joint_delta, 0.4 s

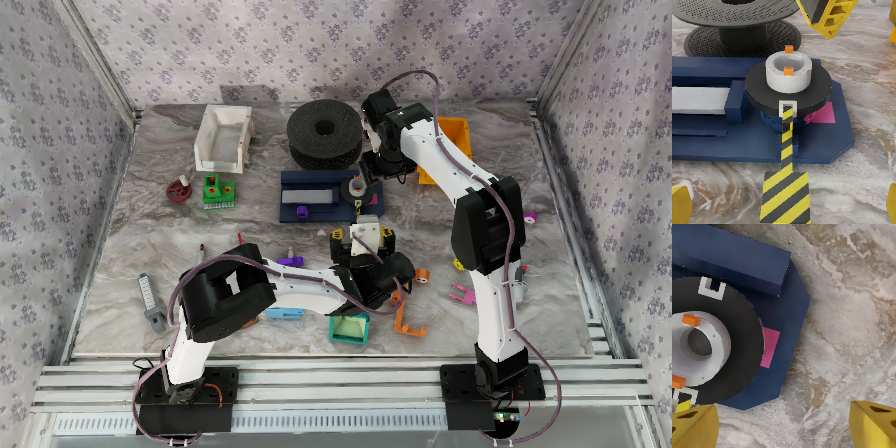R joints 25 124 113 -64 3 5, 437 -107 117, 25 6 -97, 32 -95 3, 54. L joints -70 116 64 6 -63 -43, 299 -51 96, 94 3 -33, 4 -100 2, 80. Camera -161 -6 947, 49 1 -87, -1 -100 -1

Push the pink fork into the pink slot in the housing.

R420436425467449352491 L500500500500500500499
